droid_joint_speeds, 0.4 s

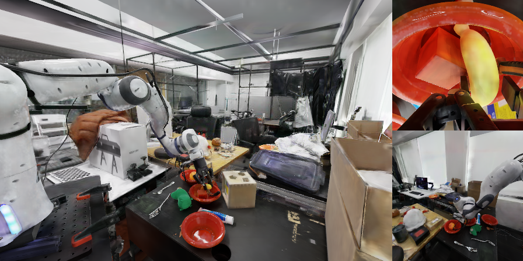R joints 22 77 -14 -67 -25 134 120, 697 55 63, 6 -49 -87, 99 10 1, 43. Camera 179 -564 558, 56 80 -20, 82 -57 0

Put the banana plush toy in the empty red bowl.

[0.00, 0.00, 0.00, 0.00, 0.00, 0.00, 0.00, 0.50]
